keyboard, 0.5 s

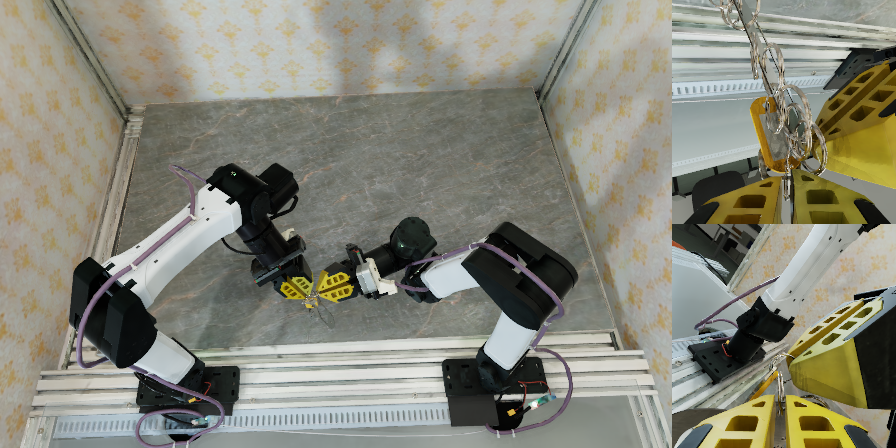R -39 787 296, -89 -4 -46, -34 -61 72, 3. L -72 771 288, 50 72 -47, 86 -35 38, 3. Camera 975, -2 88 48, 100 2 0

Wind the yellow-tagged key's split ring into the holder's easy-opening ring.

R> r1 w1 e1 x3 L> x3
